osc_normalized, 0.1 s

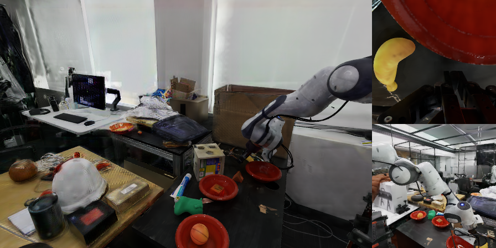R 726 -257 32, 43 5 -90, -12 99 -1, 14. Camera 244 584 604, 71 -61 -35, -65 -76 1

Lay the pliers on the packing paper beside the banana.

[-0.001, 0.002, -0.004, 0.000, 0.000, 0.000, 1.00]
